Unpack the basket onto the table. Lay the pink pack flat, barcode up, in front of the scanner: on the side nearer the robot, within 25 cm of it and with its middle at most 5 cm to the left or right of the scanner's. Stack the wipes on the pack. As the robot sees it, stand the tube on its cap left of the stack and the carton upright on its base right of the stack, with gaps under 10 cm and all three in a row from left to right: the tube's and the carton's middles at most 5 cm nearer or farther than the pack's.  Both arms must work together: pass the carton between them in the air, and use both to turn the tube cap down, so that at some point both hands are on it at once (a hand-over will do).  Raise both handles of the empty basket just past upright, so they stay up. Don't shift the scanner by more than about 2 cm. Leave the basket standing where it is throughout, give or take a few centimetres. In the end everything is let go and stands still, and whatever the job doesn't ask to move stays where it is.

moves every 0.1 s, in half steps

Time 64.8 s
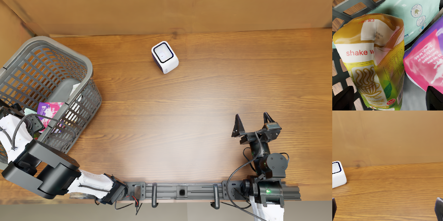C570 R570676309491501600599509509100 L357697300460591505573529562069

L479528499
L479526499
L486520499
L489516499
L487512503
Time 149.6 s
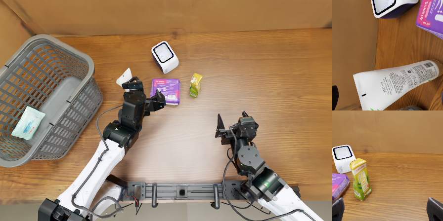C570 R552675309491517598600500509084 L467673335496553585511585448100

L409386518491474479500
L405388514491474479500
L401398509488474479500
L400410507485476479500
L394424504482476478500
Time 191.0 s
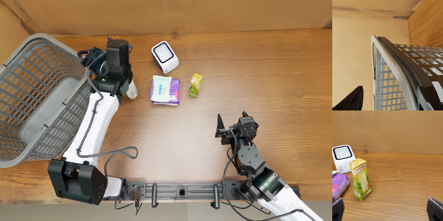C570 R552675309491517598600500509085 L427647352422529556526596487050

L486460493510492502500
L486460493510492502500
L486468493508492504500
L489480493505494503500
L493492495
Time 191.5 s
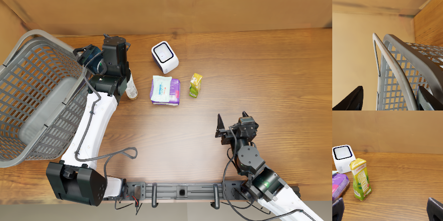C570 R552675309491517598600500509085 L426642351420526555525596491050

L497496500
hold
hold
hold
hold
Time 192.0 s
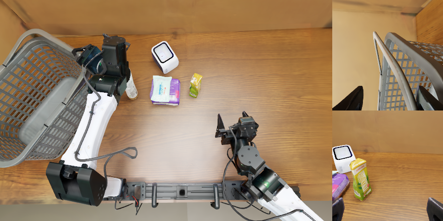C570 R552675309491517598600500509085 L425642351419525554524597492050

hold
L500502510
L498504517
L489504522499500498500
L482512525497500497500
L487518521507498489500
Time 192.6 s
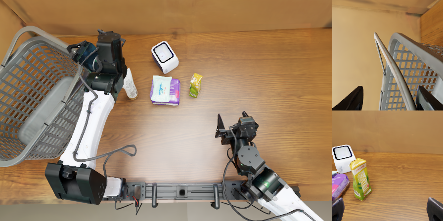C570 R552675309491517598600500509085 L422638352418523553525597497050

L491522515517496483500
L498518510528494477500
L499514506535492471500
L501510502541492468500
L504506499544492466500
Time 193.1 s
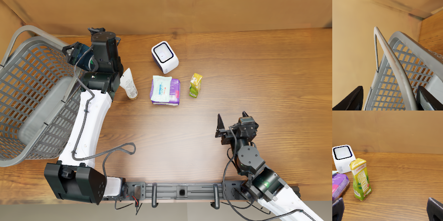C570 R552675309491517598600500509085 L419638351417523551536592517050

L505502496546494465500
L506498495549494465500
L503482487549494465500
L498470481546494465500
L494458474546494465500
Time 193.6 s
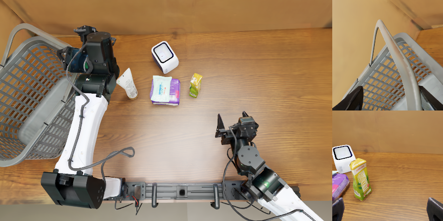C570 R552675309491517598600500509085 L418633347418524551549577542050

L487448469549492465500
L484448464550492466500
L484454464549492468500
L484462462544494469500
L483468460543496467500
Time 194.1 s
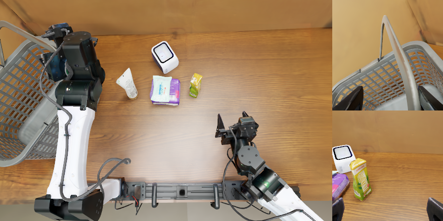C570 R552675309491517598600500509085 L411621337417523550554552566050

L481474458543498467500
L480478457544498469500
L482488456541498468500
L482500456537500469500
L480514460534500469500
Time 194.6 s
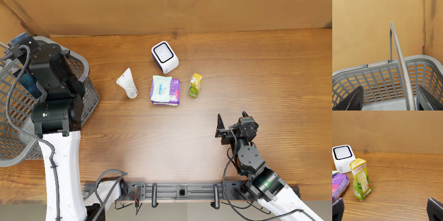C570 R552675309491517598600500509085 L403611323416520550553520582050

L481528464531502469500
L494544489518506475500
L500556503511510475500
L498562507508510475500
L500560513503510479500
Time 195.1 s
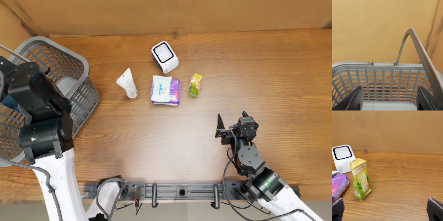C570 R552675309491517598600500509085 L398609313415519549550499587050

L500554510505510481500
L500556510503510482500
L499556508503510482500
L504552517500512484500
L507550521500512484500
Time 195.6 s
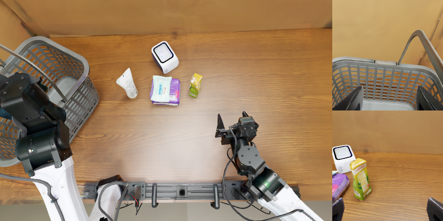C570 R552675309491517598600500509085 L396610309416520550549490587050

L505554522500510484500
L504554520500510484500
L502554519500510484500
L501552517501510486500
L505550522500510487500
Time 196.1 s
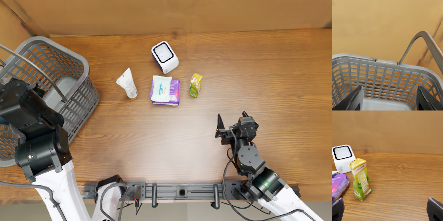C570 R552675309491517598600500509085 L395611306415520550547483587050

L507550528495512488500
L508548532494512489500
L508550532493512488500
L508548532491512489500
L507548531492512491500
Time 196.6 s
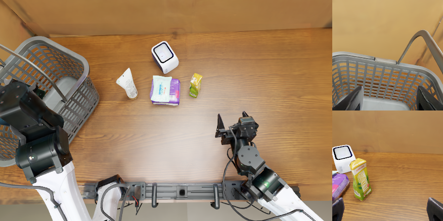C570 R552675309491517598600500509085 L395613306417521551548482586050

L506542526492510491500
L504528520495506494500
L502514512
L501508504
L501504502
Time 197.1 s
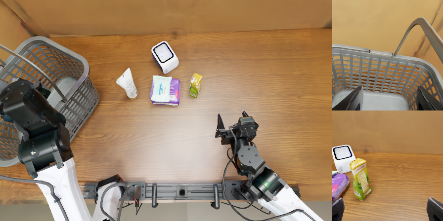C570 R552675309491517598600500509085 L396617309419525553550482585050

hold
hold
L528498493494500502500
L554494484489500506500
L569482480492498509500
L565464472499492511500
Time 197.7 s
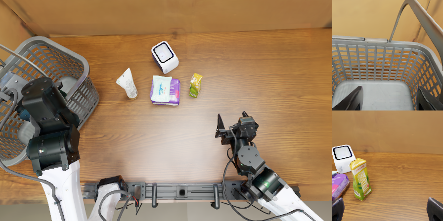C570 R552675309491517598600500509085 L406622310423531555556492583050

L552456494506488511500
L539452522515484509500
L519462520514484507500
L520472530511486504500
L525472539511488504500
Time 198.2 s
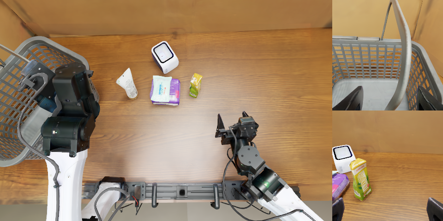C570 R552675309491517598600500509085 L415621318421529553554495584050

L520464527515490503500
L489472522513492503500
L464472516513492503500
L445476522508494504500
L438492528
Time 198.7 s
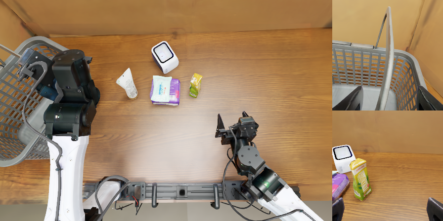C570 R552675309491517598600500509085 L412617324418524552550487586050

L441504526493504504500
L447510523490506503500
L459508503490508503500
L467504488491506502500
L474498475494506502500
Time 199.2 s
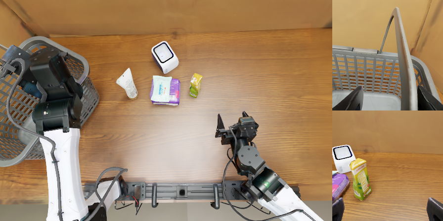C570 R552675309491517598600500509085 L401620326418527551550490586050

L477486462498504504500
L480482460501504504500
L482482463
L483486467
L485488469
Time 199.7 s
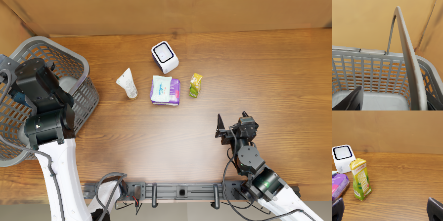C570 R552675309491517598600500509085 L397620320419527552551490585050

L486488470
L487488472
L490488475
L491488476
L489488478
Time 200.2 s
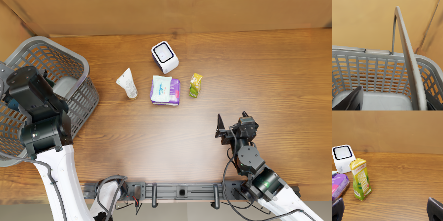C570 R552675309491517598600500509085 L395620316419527552551490585050

L488488476
L491488479
L494488484
L498486488
L498486488
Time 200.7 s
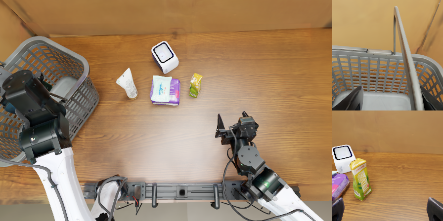C570 R552675309491517598600500509085 L394620315419527552552490585050

L498486488
L498486488
L497488490
L497490490
L496494493
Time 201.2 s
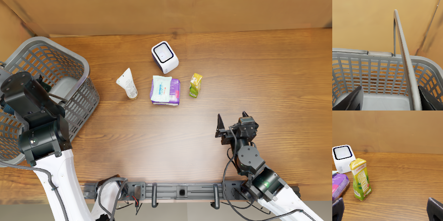C570 R552675309491517598600500509085 L394619314419526553552490585050

L496496495
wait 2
L514494491
L530490486
L548486473
L559480467
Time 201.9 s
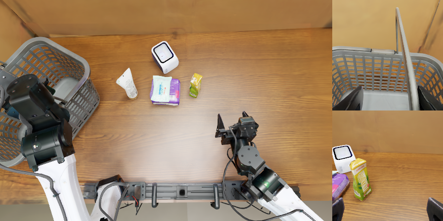C570 R552675309491517598600500509085 L398619310419527552552494585050

L563472461507498499500
L565466457510496500500
L519468453520496489495
L471474449532494479495
L456484459531498475493
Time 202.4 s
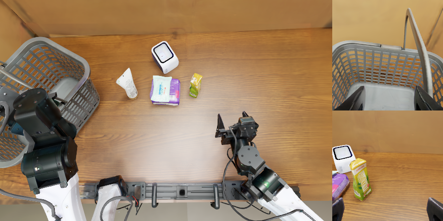C570 R552675309491517598600500509085 L401616299417527548546488588045

L463496474530510470493
L462506485532518466493
L476506499528522471493
L483508504533526470493
L479514499534528466493
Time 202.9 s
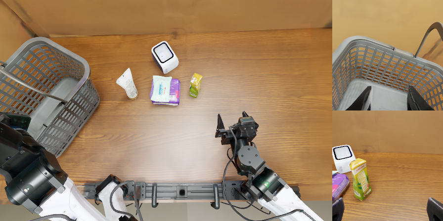C570 R552675309491517598600500509085 L388617287418532548538467587031

L485516507528524471493
L488520510530528467500
L479526499535526464500
L484522506529522469500
L488528510532526466500
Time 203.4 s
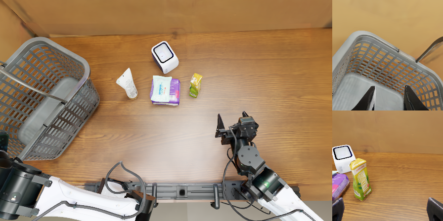C570 R552675309491517598600500509085 L380620279424536554532448579026

L482532497536522462500
L476538481541518458500
L480544485544518456500
L485548489548518458500
L489546486549516459500
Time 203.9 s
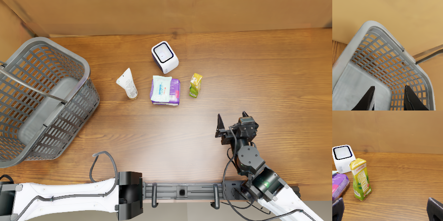C570 R552675309491517598600500509085 L372628269432539562517427566026

L492546484552514462500
L492544481553512464500
L492546478556510467500
L492544475555508470500
L496546480554508471500
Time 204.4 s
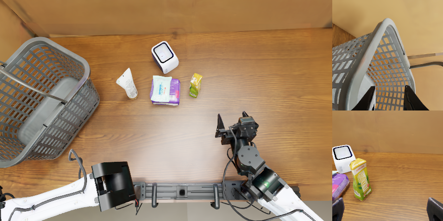C570 R552675309491517598600500509085 L368639259437533570500410543026

L499544486548508473500
L504528499537510479500
L506526513528510487500
L507526521521510493500
L509532521518508490500
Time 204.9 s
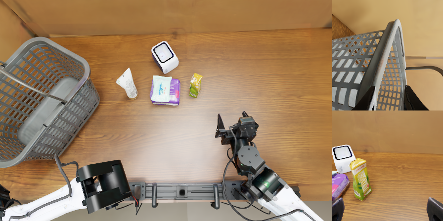C570 R552675309491517598600500509085 L367648257439527574493405530026

L512516521515508490500
L512508524513508494500
L510508525510508497500
L512512524511508494500
L510514525511508494500
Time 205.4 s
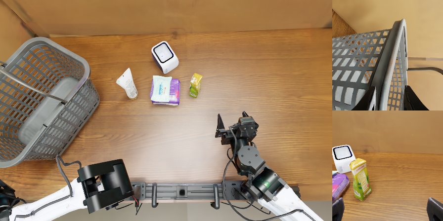C570 R552675309491517598600500509085 L367651257438527574492404528026

L510514525509510495500
L512514527509510495500
L509510524509508495500
L509506524509508495500
L508500522508508494500
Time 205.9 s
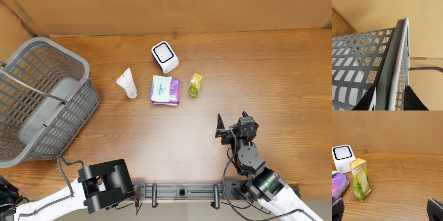C570 R552675309491517598600500509085 L368654258438526574492404527026

L508500522508508494500
L508498519506508495500
L508498519507508496500
L507498515507506496500
L506498511506506498500
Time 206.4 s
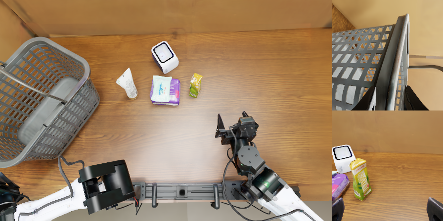C570 R552675309491517598600500509085 L368654260440526576490404525026

L504498507504504499500
L502498506
hold
hold
hold
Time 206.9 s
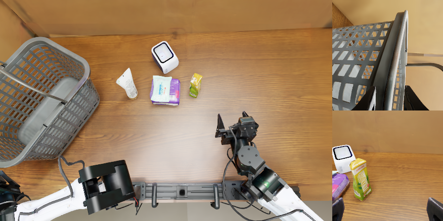C570 R552675309491517598600500509085 L369654260441525577490403523026

hold
L501500504
L500500510
L500500513
L500502513
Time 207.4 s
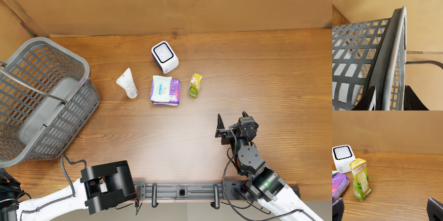C570 R552675309491517598600500509085 L369653263442523578492403523026

L499504508
L497506505
L495504504497496497500
L495504504
L498502507
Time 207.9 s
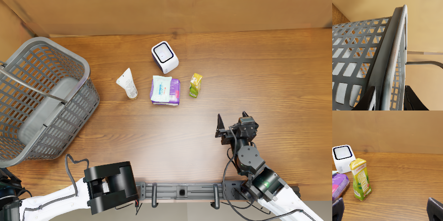C570 R552675309491517598600500509085 L369654264442524578491403524026

L499502508
L501500507
L502498509
L502496509
L502494509
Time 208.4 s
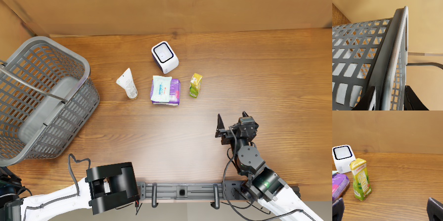C570 R552675309491517598600500509085 L369654265441525577490403524026

L504492507
L504492507
L502490509
L502488509
L502486509
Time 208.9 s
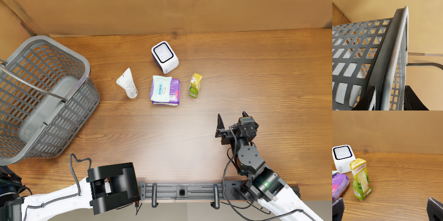C570 R552675309491517598600500509085 L369654266441525577490403524026

L502484509
L502480509
L502478509
L501476507
L501474507
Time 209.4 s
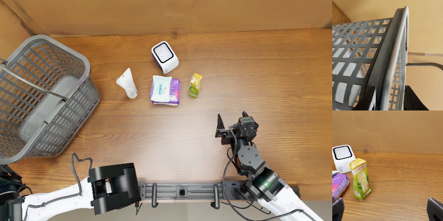C570 R552675309491517598600500509085 L369654267442526577489404524026

L501468507
L501462507
L501456507
L501450507498500507500
L501446507499502508500
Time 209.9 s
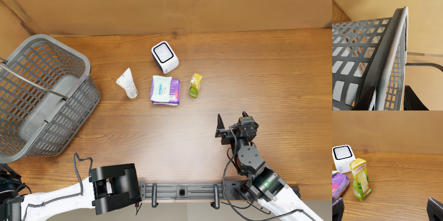C570 R552675309491517598600500509085 L369652267442527577487404524026

L501446507499502508500
L499452506499502508500
L500460503499500508500
L500466503499500508500
L500468503498500507500
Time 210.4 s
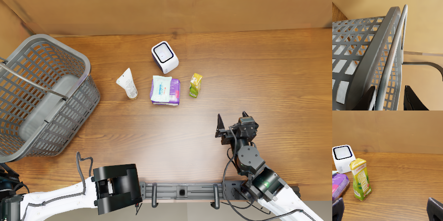C570 R552675309491517598600500509085 L370649268442526577487404523026

L498470501498500507500
L497470500498500507500
L497474500498500507500
L499484498
L499494498
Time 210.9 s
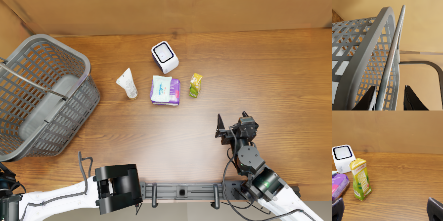C570 R552675309491517598600500509085 L369646268442525577490403524026

hold
hold
hold
L495498507
L489498515
L485494520495502507500
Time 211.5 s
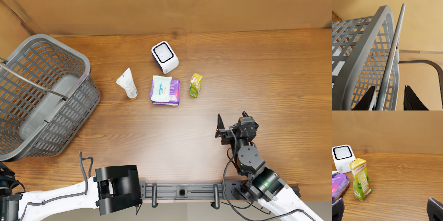C570 R552675309491517598600500509085 L369645270442524578492403525026

L484494521490502510500
L484494518486502517500
L486494517481504524500
L486494517475506529500
L486492517473506533500
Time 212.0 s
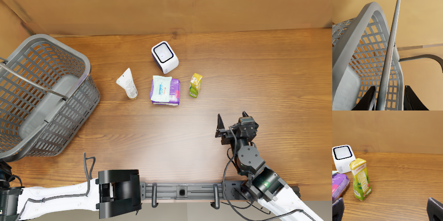C570 R552675309491517598600500509085 L368642275443524578506406533026

L490482519473506533500
L494474518475506529500
L500462518478504526500
L504456520479504525500
L506456523481502524500
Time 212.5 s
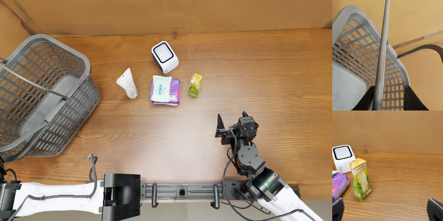C570 R552675309491517598600500509085 L370633280443524579523413544026

L510452525481502524500
L513456528482500522500
L514456530482500522500
L517460533482500522500
L517462533482498522500
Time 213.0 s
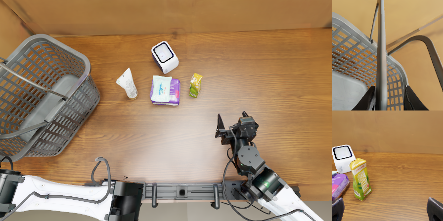C570 R552675309491517598600500509085 L375623288445524580537422550026

L516468536479496525500
L516470536478492526500
L514476535475488529500
L512480534473484533500
L508484532470482535500
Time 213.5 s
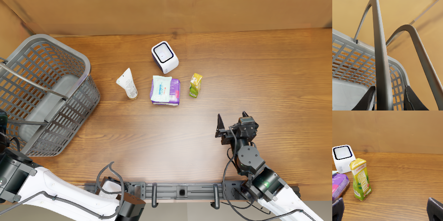C570 R552675309491517598600500509085 L382617300443525578550436557026

L504486527468480537500
L502490524468478537500
L501494523468478537500
L495500519468478534500
L491502515469480531500
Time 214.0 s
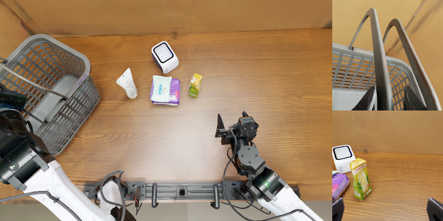C570 R552675309491517598600500509085 L389614309436525572560458568026

L485504507475482523500
L485506507478484521500
L486510509480486517500
L487512513480488517500
L485512507485488513500
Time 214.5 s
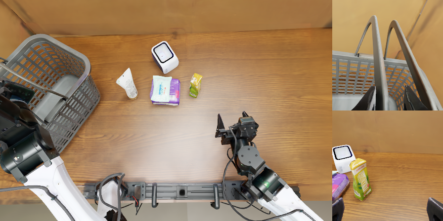C570 R552675309491517598600500509085 L390614311430525567561472574026

L486512509486490511500
L490514513485492510500
L493516516483492511500
L495516519483494511500
L494516518486496509500
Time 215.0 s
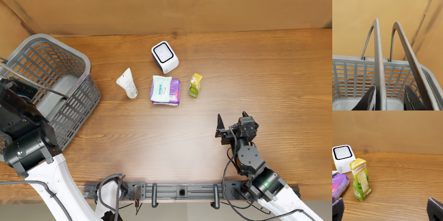C570 R552675309491517598600500509085 L390614312426524562560481578026

L491516515490498503500
L493516514491498502500
L493516514493500501500
L493516511493500501500
L493516511
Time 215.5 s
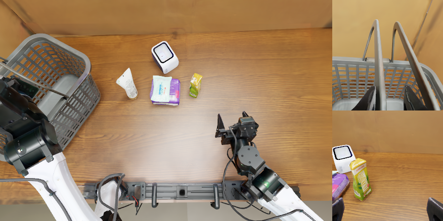C570 R552675309491517598600500509085 L390614313425524561559484579026

L495514512
L498512510
L498510507
L501508504
L501508504
L501506504
L501506504
L501506504
L503506503
L501506502
L501506502
L501506502
L501506502
L501506502
L501506502
L501506502
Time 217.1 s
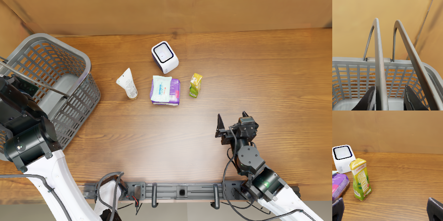C570 R552675309491517598600500509085 L389615314425525561559486579026

L501506502
L500506500
hold
hold
hold
